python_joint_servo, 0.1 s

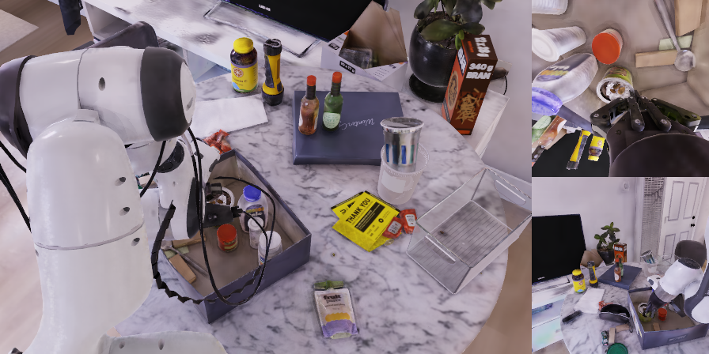R joints 29 33 -7 -141 1 199 -9, 515 189 66, 39 9 -92, -49 87 -12, 7. Camera -121 -228 1039, 60 23 -76, 36 -93 0
arm.servo_j([0.505, 0.577, -0.127, -2.459, 0.024, 3.470, -0.159])
arm.gripper.move(0.007)

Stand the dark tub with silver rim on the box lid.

arm.servo_j([0.510, 0.545, -0.132, -2.469, 0.025, 3.440, -0.162])
arm.gripper.move(0.000)
